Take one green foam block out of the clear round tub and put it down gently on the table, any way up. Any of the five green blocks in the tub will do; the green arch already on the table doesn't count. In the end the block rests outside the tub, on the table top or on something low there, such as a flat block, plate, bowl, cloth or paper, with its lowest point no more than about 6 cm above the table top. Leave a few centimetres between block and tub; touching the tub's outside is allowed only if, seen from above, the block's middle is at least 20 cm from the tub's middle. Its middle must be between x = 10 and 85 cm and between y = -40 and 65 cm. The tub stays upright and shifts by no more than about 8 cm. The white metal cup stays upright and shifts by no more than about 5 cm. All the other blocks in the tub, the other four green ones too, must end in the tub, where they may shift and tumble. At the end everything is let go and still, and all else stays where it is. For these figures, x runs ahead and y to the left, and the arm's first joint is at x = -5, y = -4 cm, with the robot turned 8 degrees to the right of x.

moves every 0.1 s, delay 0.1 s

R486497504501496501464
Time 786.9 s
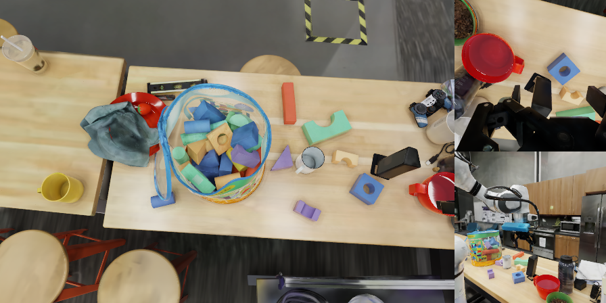C575 R642687269495599513401497486089e610592150

R471493508501492502464
R470493508501491502467
R462490509502489503478
R459487508502488503487
R455485508502486504500
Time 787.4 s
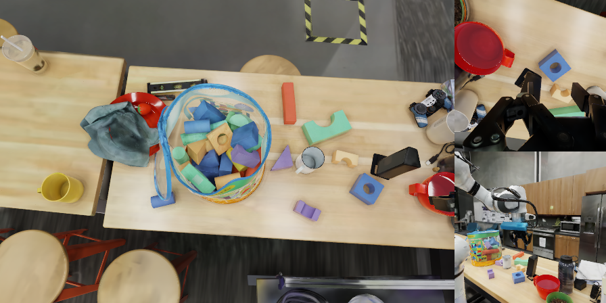C575 R632686272492599514403496477054e612592150

R452484508502485504500
R451483509502485504500
R451482509502485504500
R464485506501488503500
R464484506501488503500
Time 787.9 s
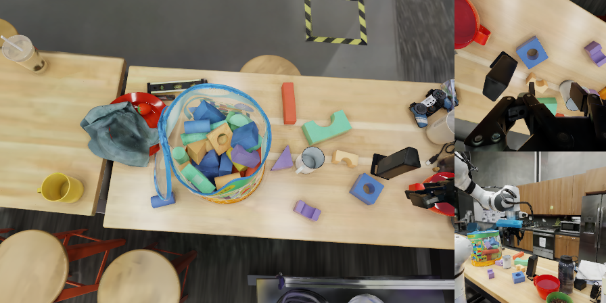C575 R615683276487598515408494461053e616592149

R462484507501487504500
R456482509501485504500
R465485507501488503500
R464486508500488503500
R462486509500487503500
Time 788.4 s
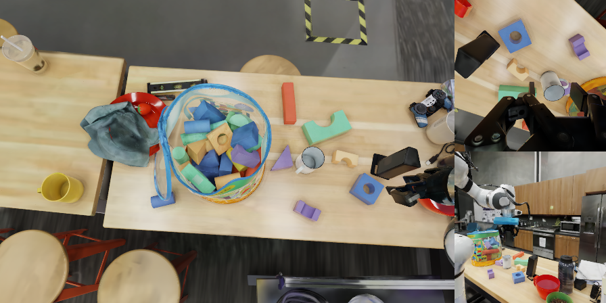C575 R602679279482597516414492449053e620592151

R456485512500486504500
R466488510500489503500
R465488511500488503500
R462488513500487503500
R456486514501485503500
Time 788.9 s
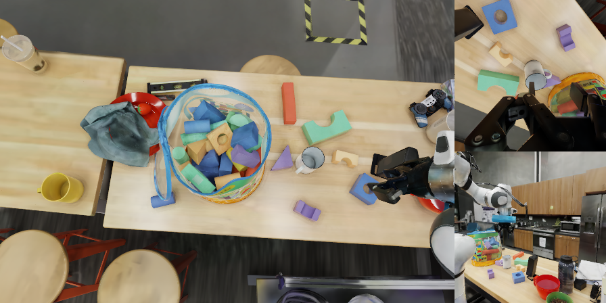C575 R589675281477596514422490438053e622590156

R465488513500488502500
R463489514501488502500
R461489515501487503500
R455488516501486503500
R465490515501489503500
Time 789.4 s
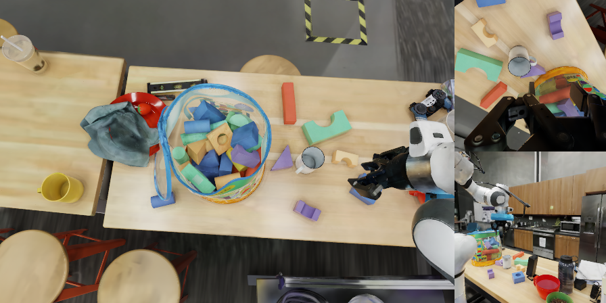C575 R575672284472595511433489427053e623588163

R463490516501489502500
R460490517502488503500
R453489518503486503500
R463491516502489503500
R461492517502488503500
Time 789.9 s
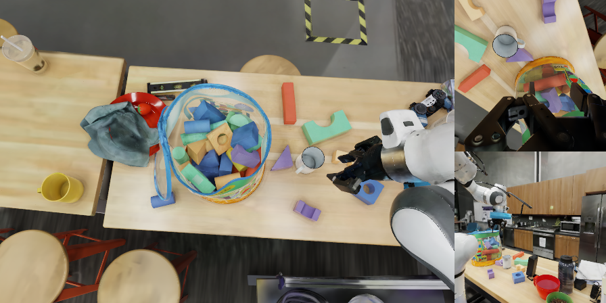C575 R561670287469595508444489418053e621585171

R459492519502488503500
R453490520503486504500
R462492518503489503500
R461493518503489503500
R458493519503488503500
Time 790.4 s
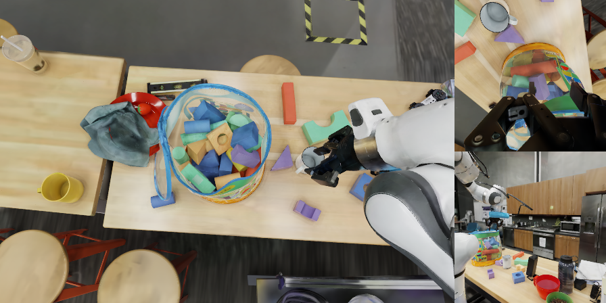C575 R548668291465594505456489411053e618584179

R452492519503486504500
R461493517502489503500
R460494518502489503500
R458495519503488503500
R452494519503486504500
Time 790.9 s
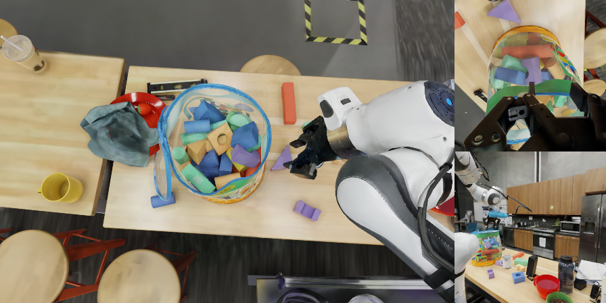C575 R534667294462592502469489406053e612583188

R461494516502489503500
R459495517502488503500
R457496517502487503500
R451495517502486503500
R461496513501489503500
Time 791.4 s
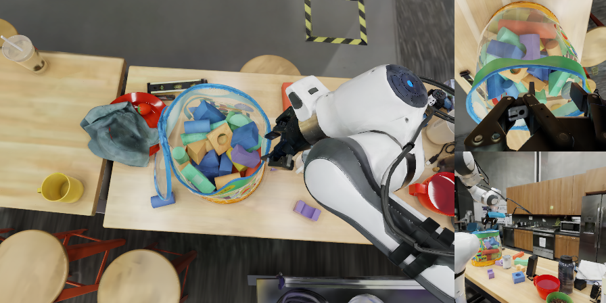C575 R520666299458591500482492402053e605583196

R460496513501488503500
R458496513501486503500
R453495515501485503500
R461495512500488502500
R459498512500488502500
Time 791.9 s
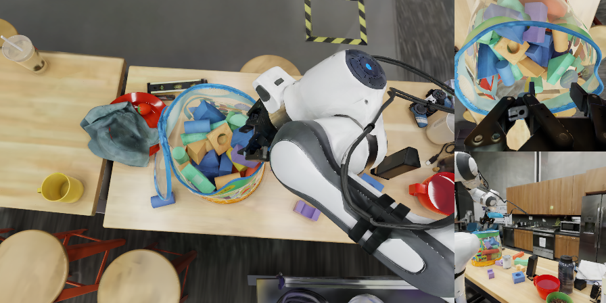C575 R505666302456590496496494400053e596585204

R457501512501486503500
R451502513501485504500
R462501511500488503500
R462507510500490502500
R461513508500490502500
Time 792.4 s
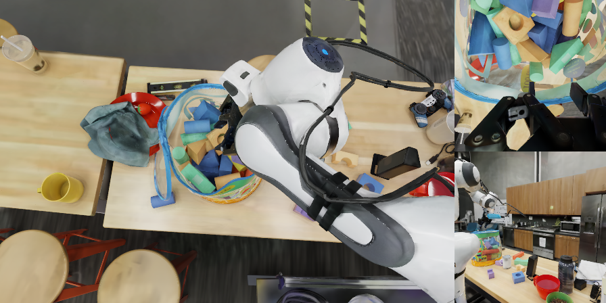C575 R492669305455589492509495401053e587589212

R458516506500490502500
R461519504500492502500
R467519504500495502500
R473516504501497502500
R477512506501498502500
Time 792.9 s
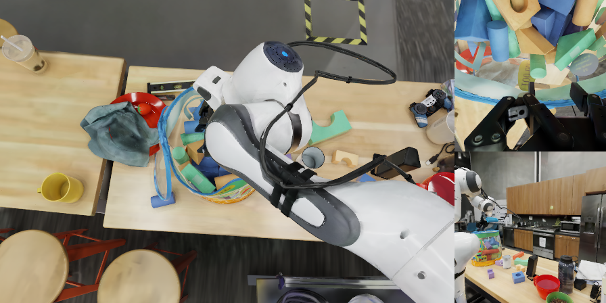C575 R481677305456589487516494401053e580594218

R483506506502499503500
R485504506502499503500
R487503505502499503500
R487503504502499502500
R487504504502499502500
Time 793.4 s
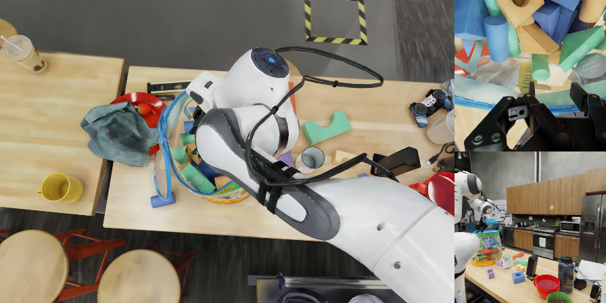C575 R478681305456589487516494402053e577596220

R487504503502499502500
R487505504502499502500
R488503504502499502500
R489500504502499503500
R491498505502499503500
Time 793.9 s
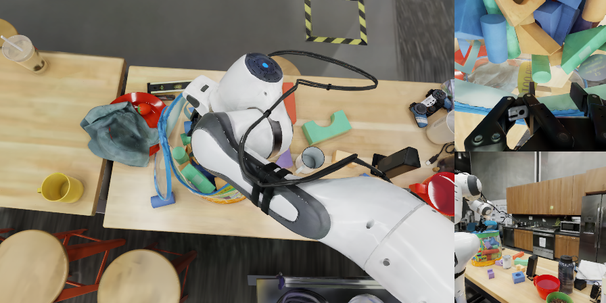C575 R476684304456589487517494402053e576597221

R492496505502499503500
R493496505
R493496505
R494497504
R495498502
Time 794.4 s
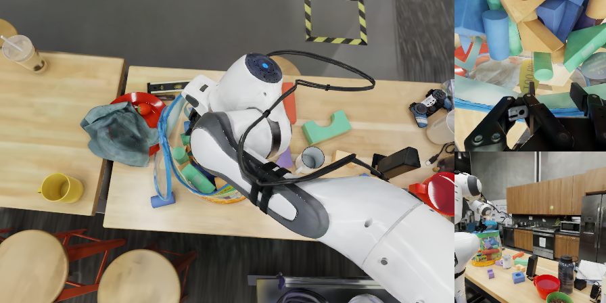C575 R475683305454588488517496402053e575597221

R497500501
hold
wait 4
R496511499
R492523498500500499500
R487535496
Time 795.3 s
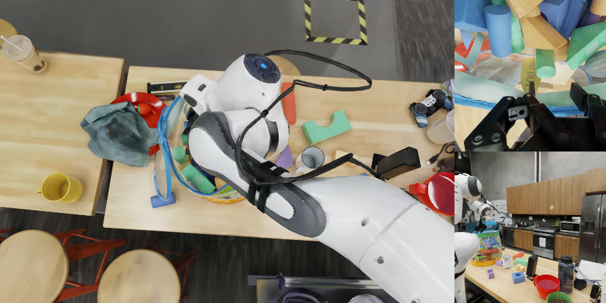C575 R473685306454588488518496402053e574598222

R484540495500500498500
R488532495
R489526496
R490520498
R491516498
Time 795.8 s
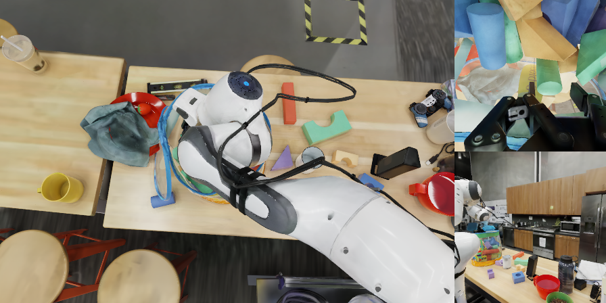C575 R469698304456589488518496402053e569602224

R491514499
R492512499
R493510499
R494509499
R495506499
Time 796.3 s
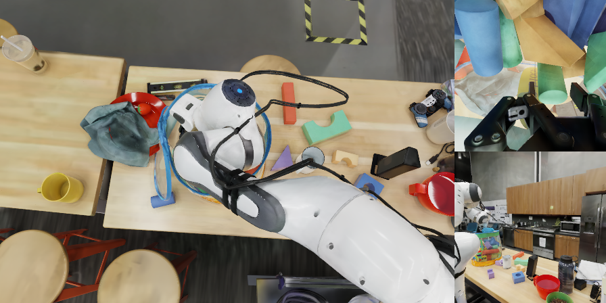C575 R466703303456589488517496402053e567604226

R495506499
R495506499
R495506499
R496504499500500500460
R497502499500500500460
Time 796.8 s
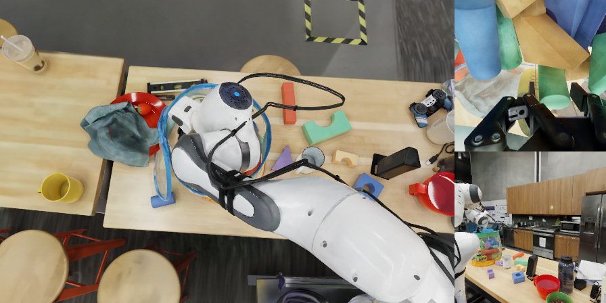C575 R465705303456589488517496402050e566605226

R498501500500500500460
R499500500500500500461
R499500500500500500468
R499500500500500500468
R499500500500500500468
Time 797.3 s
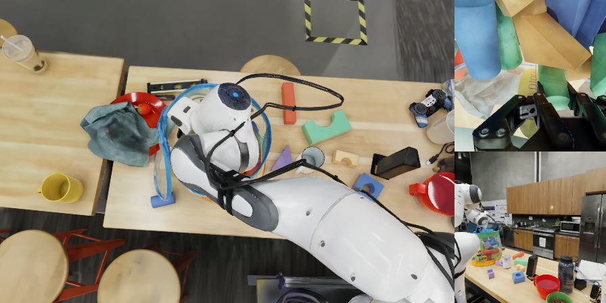C575 R464705303456589489518496402033e566605226

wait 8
R504495500
R508490501
R510479501
R512470500
R515458498
R519450497
R525443497
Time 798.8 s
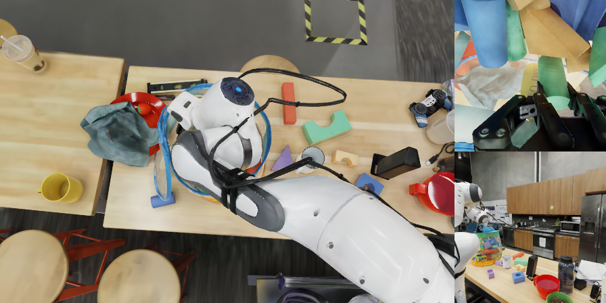C575 R465697305454588490518498402033e569603225

R530439497498500498490
R536435496497500498490
R540433495497500497490
R547434490497501497490
R552436484498501497490
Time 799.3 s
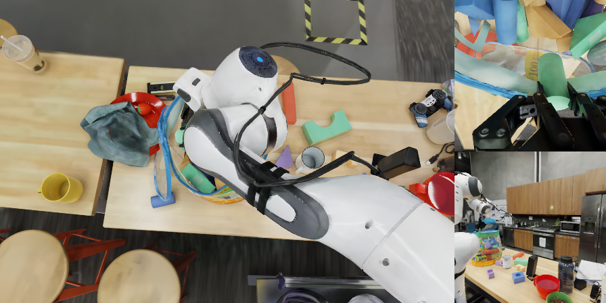C575 R474673307453588490518499402033e577596220

R559445474498502498490
R565454464498502498490
R566471456497502498490
R563483452497502498490
R560492451497501498490
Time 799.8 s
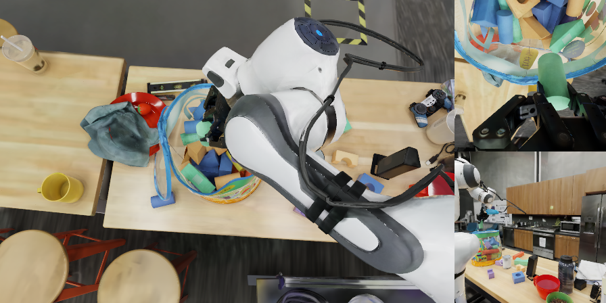C575 R490655302452587492516499401033e589588210

R547499459498500498490
R545502460
R546504459
R550504457499500499490
R542504465
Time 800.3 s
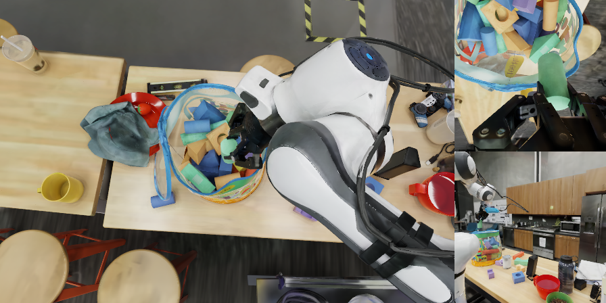C575 R502654291453588491515498401033e600584198

R543505464
R544507463
R548510460501500500490
R540509467
R540513467
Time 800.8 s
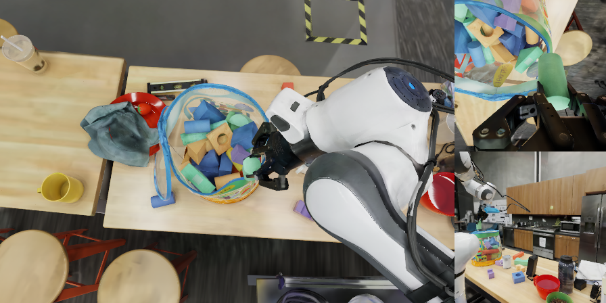C575 R514655281453588491514497401033e609583187

R540519466
R543524464502501501490
R535520470
R533526472
R531531473
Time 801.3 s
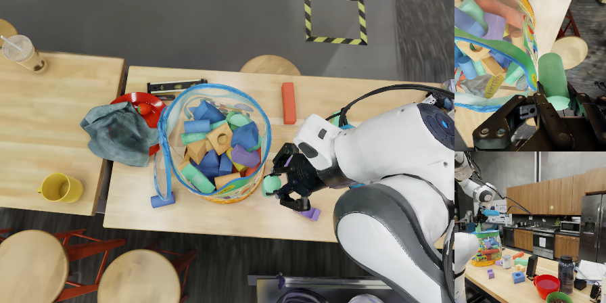C575 R524660273452588492512498401033e617584178

R532539472
R526531477
R522534480
R518538482501500502490
R516545483
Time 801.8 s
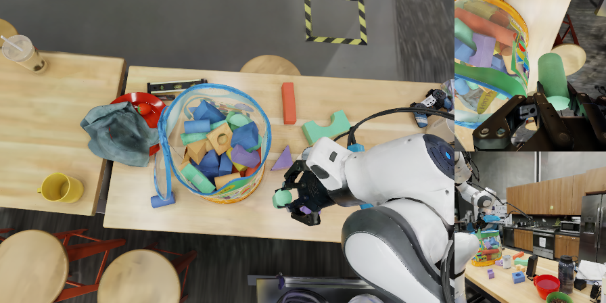C575 R531672268454588493512499401033e621585173

R513536484500500503490
R509537486500500503490
R506539489500500504490
R504546490500500504490
R503538491
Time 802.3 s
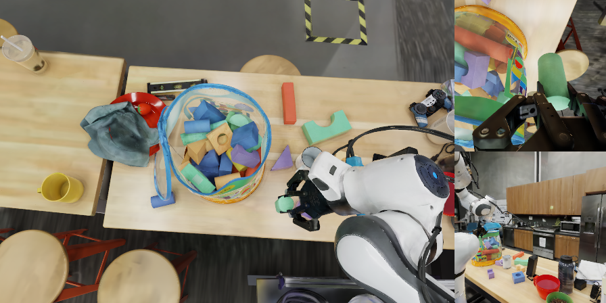C575 R534686266452588495511501401033e621585175

R502541491
R501543493
R500549493
R501540493
R502543494
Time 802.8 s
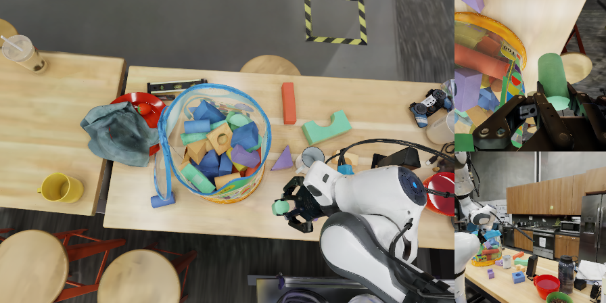C575 R534701265451587495511501401033e617583182

R502544495
R502546495
R503551494
R504553495
R504544496
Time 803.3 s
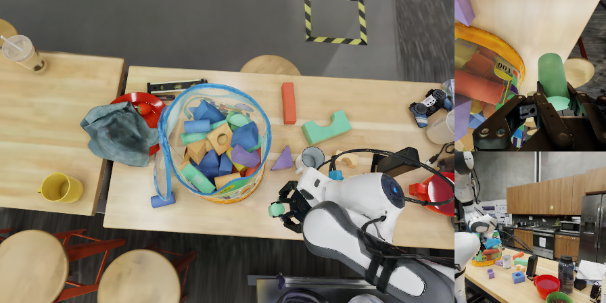C575 R534716265450586495511500401033e608583193

R503539498
R501533500
R500529501
R500521501
R501518501
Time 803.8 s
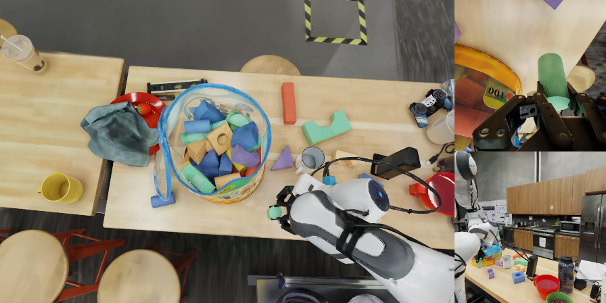C575 R535728264451587494511499401033e598584201

R501515500
R501514500
R501513499
R501511499
R501510499
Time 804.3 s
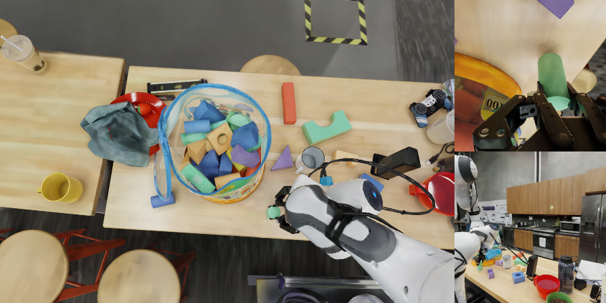C575 R535733265451587494511500401033e593586205

R501510498
R501511498
R501508498
R500505498
R500503497
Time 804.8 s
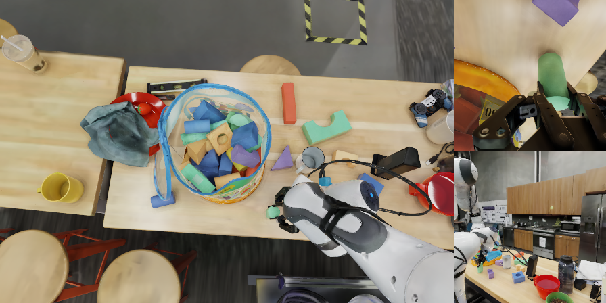C575 R535736265451587494511500401033e590587207

R500501497
R500500497
R500500497
R500500497
R501500497
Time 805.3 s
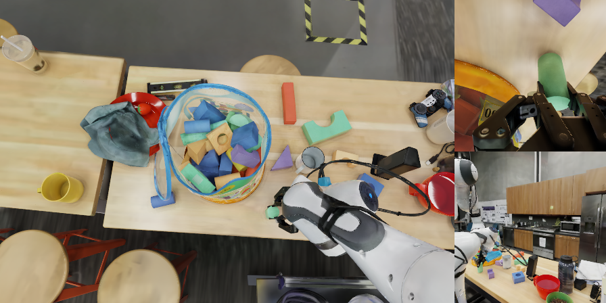C575 R534736265451587494511500401033e590587207

R502500497
R502500497
R502500497
R501500497
R500499498
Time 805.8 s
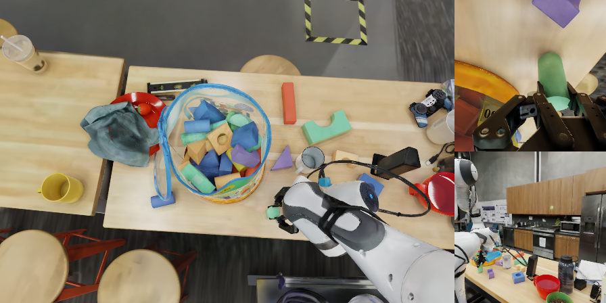C575 R535737264451587494511500401033e590587207

hold
hold
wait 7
R500499499500501500530
R500499500500501500530
R500499499500501500530
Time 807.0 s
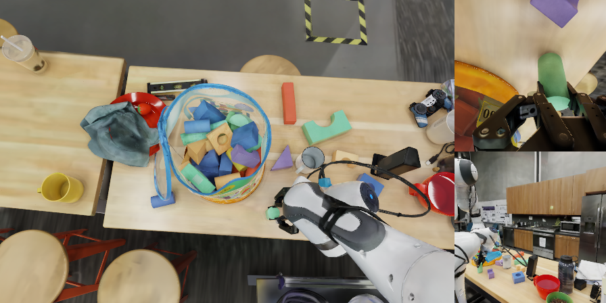C575 R535736264451587494512500401041e590587207

R500500500500501500522
R500500500500501500512
hold
hold
hold
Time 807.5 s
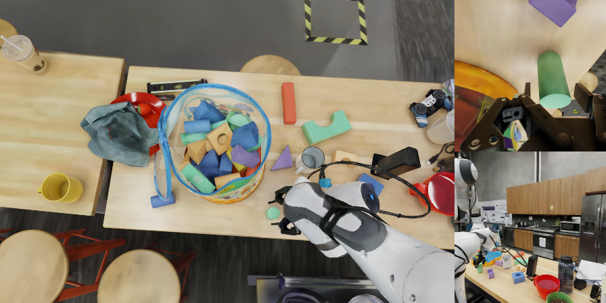C575 R535736264450587495511500401062e591587206

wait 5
R507489501500500500527
R514477501500500500527
R524460502500500500524
R532447504500501500514
R534441503500501501505
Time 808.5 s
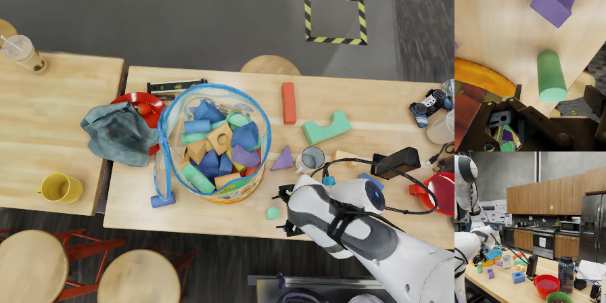C575 R539730266452588494512500401089e598585202

R533440499
R523457495499501503500
R515475493
R509490492
R506500494
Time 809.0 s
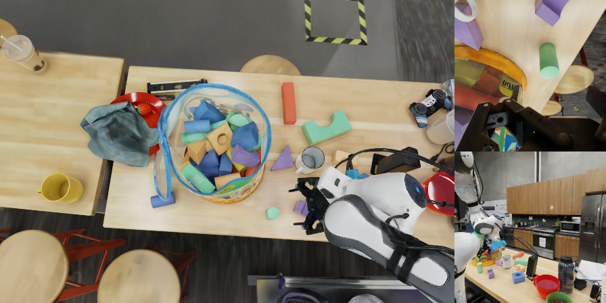C575 R546714266449586497511502401089e615583189

R505502497497500498500
R504502499498500498500
R504501500
R503500501
R502500501
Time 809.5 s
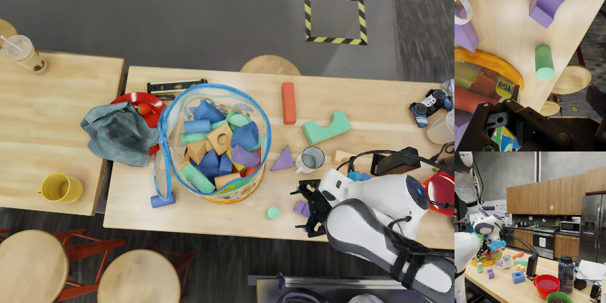C575 R547715265450587495511501401089e616583188

hold
hold
hold
hold
hold
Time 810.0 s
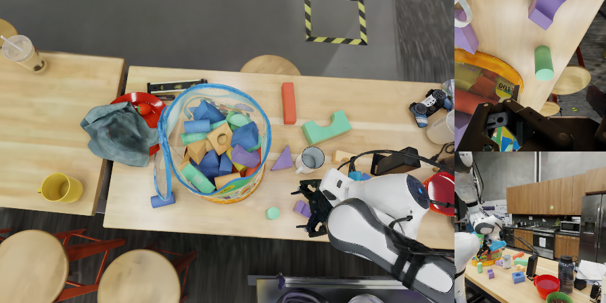C575 R548715265450587495511500401089e616583188

hold
hold
hold
hold
hold
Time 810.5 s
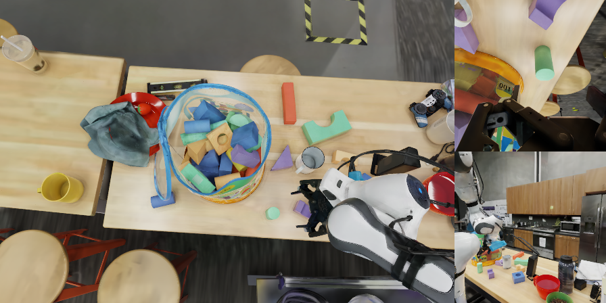C575 R548714265450587495511500401089e616583188

hold
hold
hold
hold
hold
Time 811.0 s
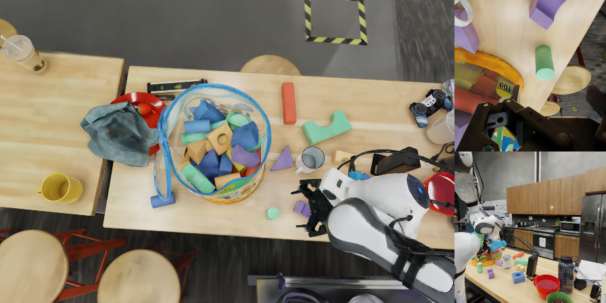C575 R547714265450587495511500401089e616583188

done
